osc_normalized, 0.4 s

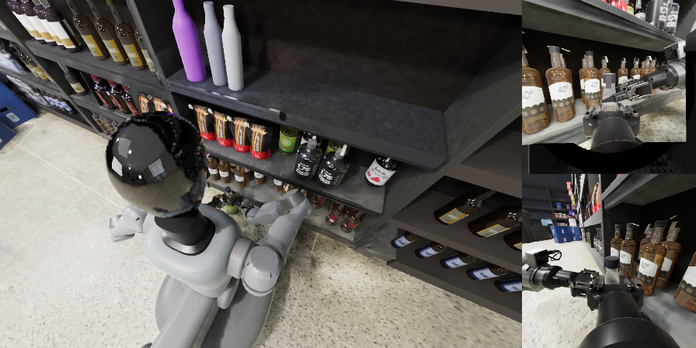R 425 224 224, 38 88 -30, 92 -39 0, 41. L 426 213 198, 88 -45 -16, -45 -89 0, 40. Camera -107 -260 1367, 54 25 -80, 42 -91 0

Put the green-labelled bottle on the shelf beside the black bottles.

[-0.014, -0.064, 0.306, -0.010, 0.008, -0.008, 1.00, -0.014, -0.061, 0.292, 0.000, 0.009, -0.022, 1.00]
